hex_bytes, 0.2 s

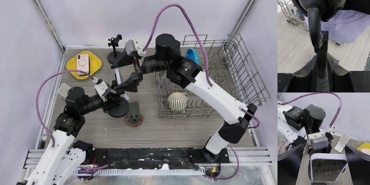R -87 517 361, -98 6 -18, -19 -14 97, 81. L -98 702 379, 83 19 52, 53 0 -85, 17. Camera 968, -1 87 50, 100 1 0

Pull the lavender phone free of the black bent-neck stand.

7897E28027937E27D013671F8077927986FF8A8FFF
